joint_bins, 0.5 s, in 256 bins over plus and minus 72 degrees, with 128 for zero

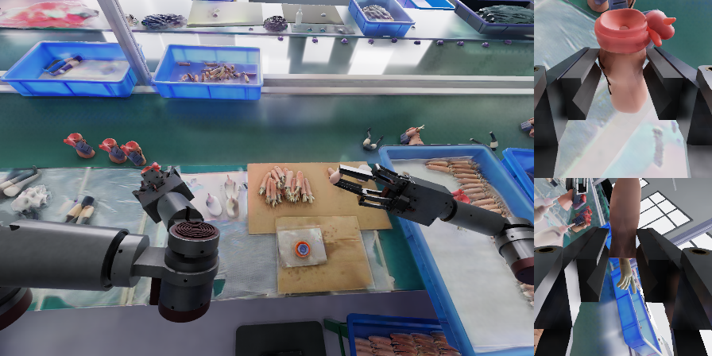R joints -21 66 -47 -83 -83 65 104, 447 -79 175, 37 93 4, 44 -21 87, 19. L joints 29 75 1 -91 -21 115 -129, 510 370 77, 63 51 -59, 64 -77 1, 31. Camera 205 115 563, 53 -6 -85, -5 -100 4

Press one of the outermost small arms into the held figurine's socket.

135 134 113 160 98 137 151 0 128 128 128 128 128 128 128 0
